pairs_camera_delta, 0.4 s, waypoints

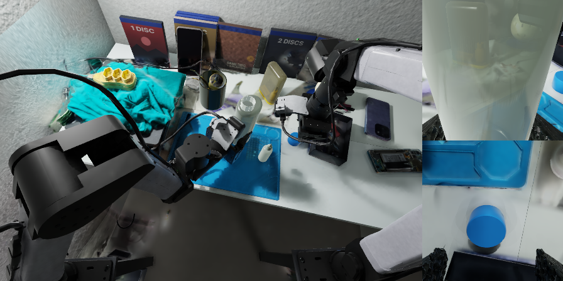R 255 -32 575, -1 46 89, 17 -87 46, 68. L 84 -33 570, 71 -55 44, 70 64 -32, 53. Camera 549, 2 -47 -88

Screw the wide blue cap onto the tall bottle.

R: position x=-1 y=+25 z=+36 rotation rx=-0.6 ry=-0.1 rz=-0.1 grip=+1 | L: rotation rx=-0.1 ry=-0.1 rz=+0.1 grip=-39
